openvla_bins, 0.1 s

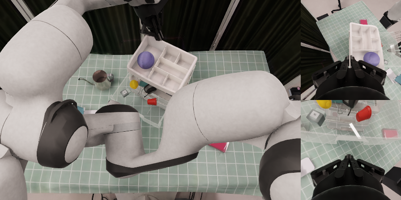R -80 105 803, 30 9 95, 86 41 -31, 1. L 30 -236 758, 36 52 77, -51 81 -30, 5. Camera 878, 0 -37 -93

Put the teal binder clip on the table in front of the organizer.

129 128 128 129 128 128 0 128 128 128 128 128 128 0
